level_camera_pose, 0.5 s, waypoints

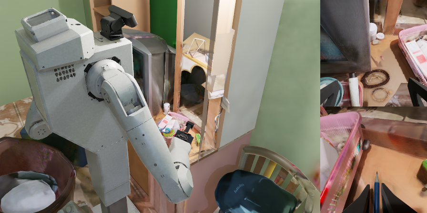R 151 1135 1347, 22 49 84, 88 27 -39, 15. L -124 980 1498, 65 61 45, 58 -1 -81, 89. Camera 1155, 0 56 83, 100 0 0
R538784587522549584588527461015 L469745625565561545558499419089

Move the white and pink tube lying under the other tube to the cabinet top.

R529770582523555581588524459016
